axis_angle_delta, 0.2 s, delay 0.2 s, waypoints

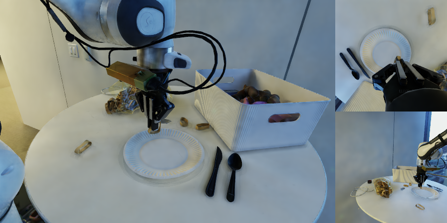R 359 -143 75, 0 2 -100, 35 94 1, 12. Camera -62 -355 346, 83 33 -44, 39 -92 4

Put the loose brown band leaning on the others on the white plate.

position: -5.2 -3.2 -1.0; rotation: -0.96 0.13 0.24 1.1; gripper: 0.0
